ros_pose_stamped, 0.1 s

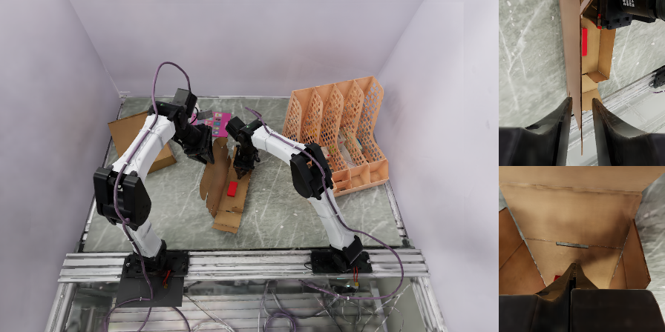R 335 34 15, 3 14 -99, -21 -97 -14, 0. L 300 138 185, 13 -47 -87, -20 -87 44, 24. Camera -183 45 949, 51 -5 -86, -2 -100 4
right_pose: {position: {x: 0.3353, y: 0.0343, z: 0.0152}, orientation: {x: -0.992, y: 0.106, z: -0.007, w: 0.072}}
right_gripper: {position: 0.0000}
left_pose: {position: {x: 0.2999, y: 0.1381, z: 0.1850}, orientation: {x: 0.964, y: -0.084, z: 0.086, w: 0.238}}
left_gripper: {position: 0.0241}

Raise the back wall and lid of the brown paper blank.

right_pose: {position: {x: 0.3309, y: 0.0279, z: 0.0003}, orientation: {x: -0.993, y: 0.107, z: 0.000, w: 0.047}}
left_pose: {position: {x: 0.3006, y: 0.1397, z: 0.1871}, orientation: {x: 0.966, y: -0.080, z: 0.083, w: 0.233}}
left_gripper: {position: 0.0243}
